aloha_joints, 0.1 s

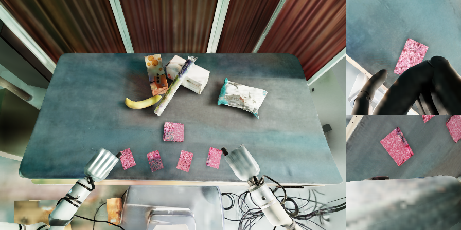R joints 17 -83 0 -90 -96 74 -50, 353 -246 109, 38 20 -90, 70 57 43, 45, tips -22 90 131, -32 128 143, -30 81 87, -46 85 74, -65 86 72. L joints -34 -80 16 -99 77 79 59, 347 230 88, 26 -9 -96, 72 -65 25, 44, tips 5 90 134, 19 128 145, 23 83 92, 38 90 76, 56 92 67. Camera 194 -30 854, 42 1 -91, -2 -100 -2
[-0.592, -1.401, 0.286, -1.733, 1.347, 1.373, 1.030, 0.44, 0.005, 0.090, 0.134, 0.019, 0.128, 0.145, 0.023, 0.083, 0.092, 0.038, 0.090, 0.076, 0.056, 0.092, 0.067, 0.290, -1.451, -0.009, -1.579, -1.681, 1.300, -0.869, 0.45, -0.022, 0.090, 0.131, -0.032, 0.128, 0.143, -0.030, 0.081, 0.087, -0.046, 0.085, 0.074, -0.065, 0.086, 0.072]

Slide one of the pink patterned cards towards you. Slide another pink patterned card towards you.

[-0.649, -1.487, 0.281, -1.661, 1.292, 1.308, 1.158, 0.33, 0.005, 0.092, 0.132, 0.019, 0.126, 0.145, 0.023, 0.083, 0.092, 0.038, 0.090, 0.076, 0.056, 0.092, 0.067, 0.362, -1.573, -0.002, -1.583, -1.626, 1.177, -1.096, 0.32, -0.021, 0.092, 0.130, -0.032, 0.125, 0.143, -0.030, 0.081, 0.087, -0.046, 0.085, 0.074, -0.065, 0.086, 0.072]
